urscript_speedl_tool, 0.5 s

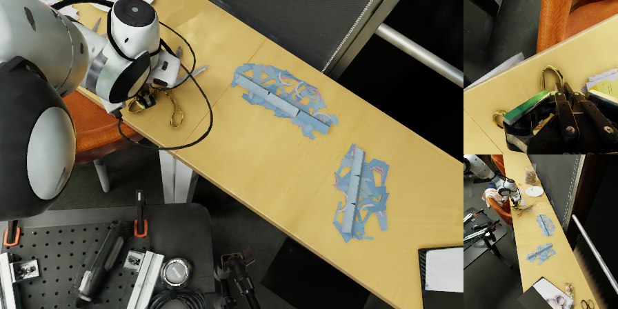R -115 834 455, -8 99 7, -52 -10 85, 9. Camera 852, 14 93 35, 99 -15 0

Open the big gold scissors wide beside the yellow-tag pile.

speedl(in_tool([0.001, 0.001, -0.004, 0.00, 0.00, -0.01]), a=5)
rq_move(255)
